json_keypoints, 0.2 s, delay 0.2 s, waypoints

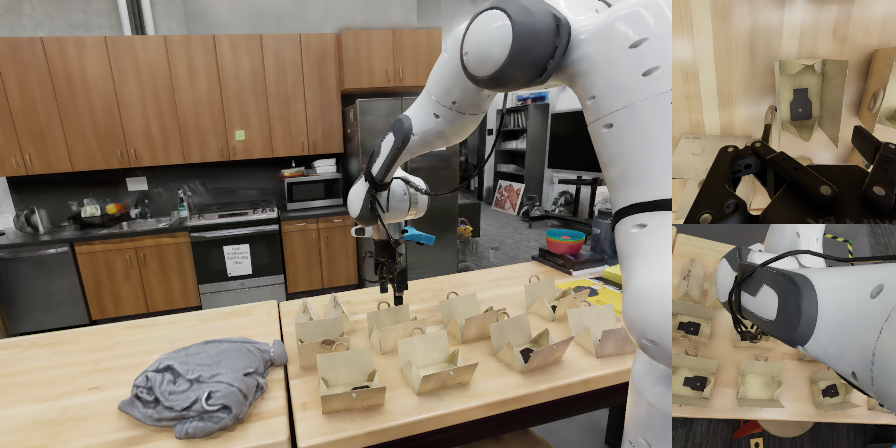R 553 113 119, -8 1 -100, -100 -1 8, 89. Camera -216 438 539, 94 -24 -25, -26 -96 -7
{"arm": {"points": [562.2, 112.2, 238.8, 606.7, 113.6, 114.9, 498.4, 112.6, 123.6]}}

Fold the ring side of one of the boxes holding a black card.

{"arm": {"points": [576.9, 115.9, 236.9, 621.6, 118.9, 113.0, 513.6, 111.4, 121.4]}}
